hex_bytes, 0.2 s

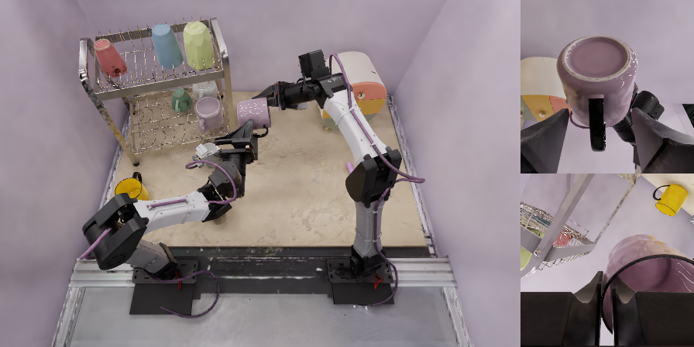R -3 638 601, -80 55 24, 12 54 -83, 7. L -24 657 505, 3 -8 100, -15 -99 -8, 67. Camera 954, 1 87 49, 100 -1 0

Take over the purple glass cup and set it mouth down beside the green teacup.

800800800800800800FFF8007F580180D7FF7FF48B
